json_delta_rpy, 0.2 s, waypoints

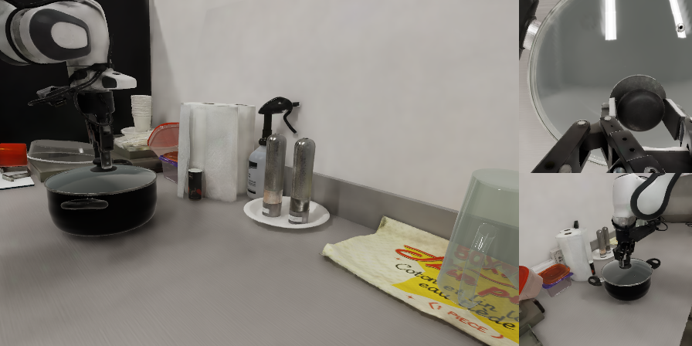R 531 160 143, 5 1 -100, 9 100 1, 45. Camera 264 -620 329, 68 68 -25, 72 -70 5

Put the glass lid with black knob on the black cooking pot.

{"arm": {"position": {"x": -1.5, "y": 0.1, "z": -1.2}, "rotation": {"roll": -0.3, "pitch": 0.9, "yaw": -0.4}, "grip": 0.85}}
